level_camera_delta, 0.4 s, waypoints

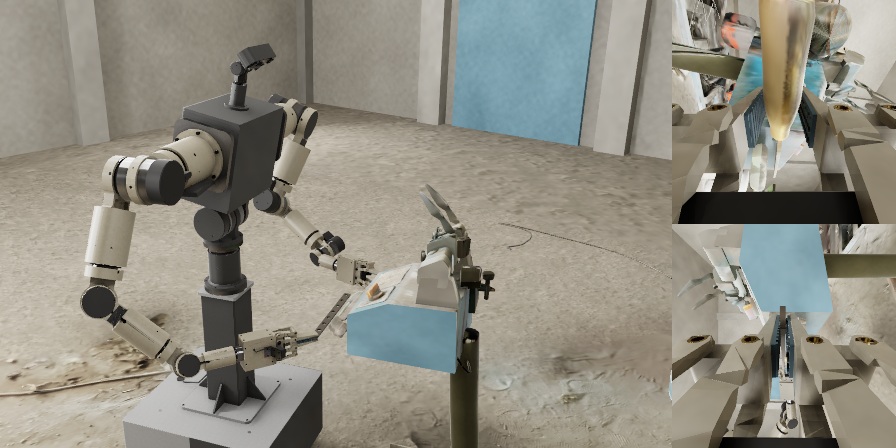R -62 854 1513, 91 0 42, 0 100 0, 4. L 134 870 1889, 64 -9 -76, 6 -98 17, 26. Camera 1634, 0 34 94, 100 0 0

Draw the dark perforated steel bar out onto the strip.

R511406509500500500496 L501501500509500497474
